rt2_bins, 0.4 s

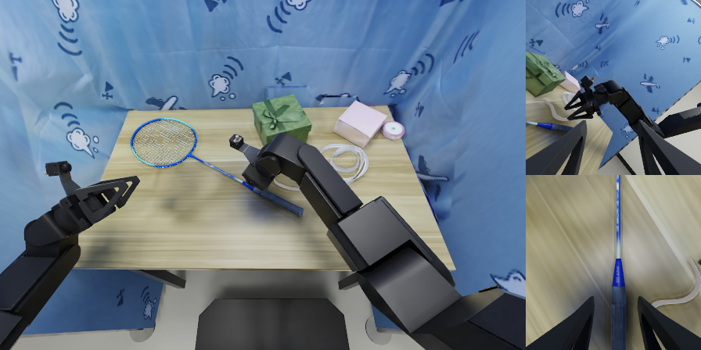R 554 50 93, 21 36 -91, 85 -52 -1, 43. L 451 295 237, 44 -86 25, -66 -12 74, 52. Base. Camera 218 23 636, 53 1 -85, 0 -100 -1

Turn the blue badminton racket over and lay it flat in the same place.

0 131 125 79 128 130 126 144 128 128 128 128 128 128 123 128 128 128
